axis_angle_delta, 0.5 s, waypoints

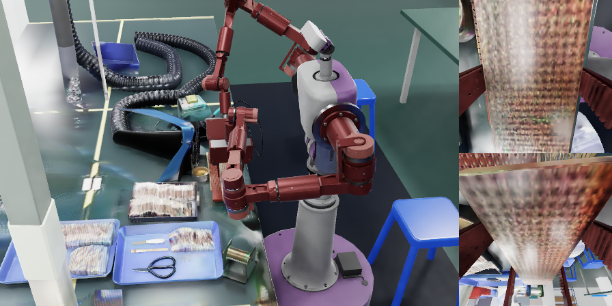R 331 -186 69, 0 41 -91, -100 1 1, 84. L 332 -69 71, 0 -17 -99, -100 1 0, 84. Camera 507 1560 1284, -9 -82 -56, -99 10 0

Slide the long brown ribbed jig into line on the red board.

right position: 0.5 -2.7 -1.1; rotation: 0.24 0.32 -0.92 0.3; gripper: 4.3
left position: 0.4 -2.7 -1.1; rotation: -0.10 0.50 0.86 0.3; gripper: 4.3
